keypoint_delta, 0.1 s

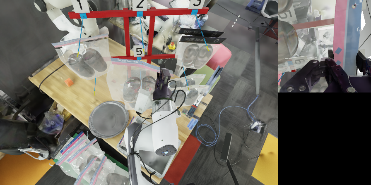R 98 604 462, 1 6 100, 16 -99 5, 42. Camera 1439, 1 86 50, 100 -1 0

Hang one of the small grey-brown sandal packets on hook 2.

R510479521504456502491536497
